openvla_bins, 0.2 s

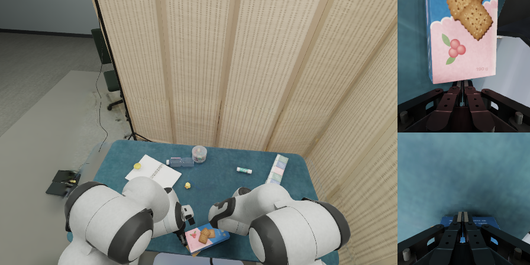R 151 484 1051, -14 71 69, 36 69 -63, 1. L -71 543 987, 24 89 40, 33 31 -89, 2. Camera 1126, 3 -70 -71

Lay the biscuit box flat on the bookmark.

134 124 128 128 128 128 1 122 127 124 128 128 128 0
